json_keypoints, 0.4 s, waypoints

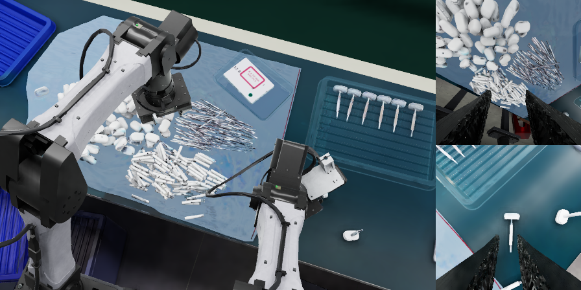R 334 -230 54, 39 -38 -84, -70 -72 0, 30. L 385 95 126, -2 -1 -100, 61 -79 0, 55. Camera 75 -115 890, 34 11 -93, 30 -95 0
{"right": {"points": [287.2, -184.1, 154.6, 351.6, -212.2, 54.2, 316.5, -248.0, 54.2]}, "left": {"points": [387.0, 96.6, 245.6, 407.4, 65.3, 125.6, 362.1, 124.4, 125.6]}}

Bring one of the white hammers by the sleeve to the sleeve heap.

{"right": {"points": [285.8, -184.5, 151.3, 349.5, -216.3, 51.5, 313.9, -251.4, 52.5]}, "left": {"points": [387.3, 92.7, 244.8, 404.4, 60.5, 124.6, 358.6, 118.8, 125.3]}}
